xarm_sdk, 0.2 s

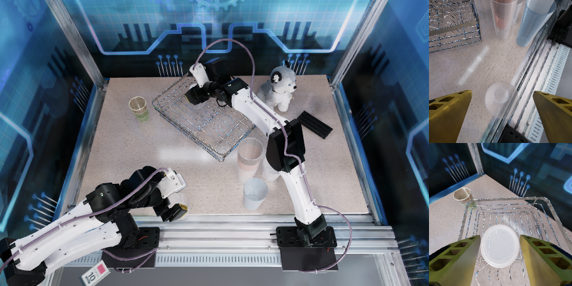R 511 81 201, 54 57 -62, 73 -69 -1, 59. L 105 131 159, 31 -58 -76, -87 -50 3, 92. Camera -173 3 961, 51 1 -86, 0 -100 -1
right.set_servo_cartesian([511.2, 81.2, 201.2, -179.0, -51.8, 45.7])
right.set_gripper_position(544)
left.set_servo_cartesian([105.0, 131.4, 159.1, 177.6, -40.9, -58.5])
left.set_gripper_position(844)

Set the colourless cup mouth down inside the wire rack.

right.set_servo_cartesian([511.1, 81.1, 195.0, -179.8, -51.6, 46.9])
right.set_gripper_position(425)
left.set_servo_cartesian([102.1, 131.1, 133.6, 179.5, -37.1, -59.5])
left.set_gripper_position(848)
